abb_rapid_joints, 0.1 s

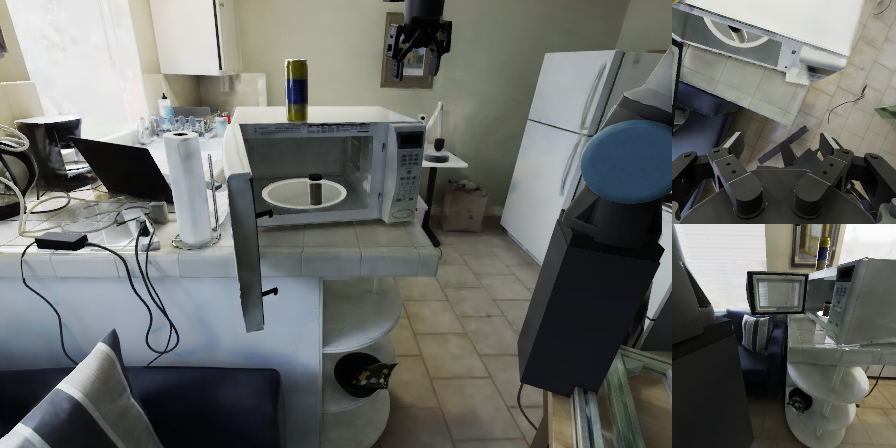R joints -199 -104 116 -108 -100 20, 412 -43 1016, 4 -19 -98, -64 -76 12, 85. Camera 251 767 1028, 35 -84 -42, -92 -39 3
MoveAbsJ [-198.8,-104.2,116.2,-107.9,-99.7,20.5], vmax, fine, tool0;
g_MoveTo 84.9;

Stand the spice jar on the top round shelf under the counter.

MoveAbsJ [-193.5,-91.1,115.6,-127.1,-109.1,24.6], vmax, fine, tool0;
